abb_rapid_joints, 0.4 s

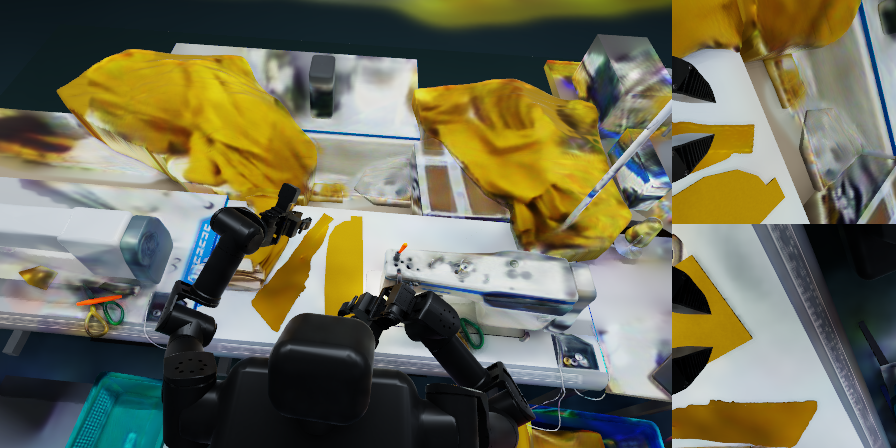R joints -14 -37 29 -133 38 -15 88, 314 -39 75, 15 48 -86, 35 79 50, 27. L joints -45 26 -26 -97 49 75 10, 624 126 86, 64 -33 -70, -46 -89 0, 26. Camera -101 -25 1165, 55 3 -83, 9 -100 2
T_ROB_R: MoveAbsJ [-14.3,-37.5,28.8,-132.7,38.1,-14.8,87.5], vmax, fine, tool0;
T_ROB_R: g_MoveTo 27.1;
T_ROB_L: MoveAbsJ [-44.8,25.6,-25.8,-96.8,49.0,75.4,9.7], vmax, fine, tool0;
T_ROB_L: g_MoveTo 26.4;

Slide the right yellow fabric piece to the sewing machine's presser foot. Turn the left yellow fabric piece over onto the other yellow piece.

T_ROB_R: MoveAbsJ [-29.0,-31.2,47.4,-129.2,55.9,-20.8,92.8], vmax, fine, tool0;
T_ROB_R: g_MoveTo 26.9;
T_ROB_L: MoveAbsJ [-50.2,23.0,-32.1,-86.7,45.1,71.9,4.8], vmax, fine, tool0;
T_ROB_L: g_MoveTo 26.1;
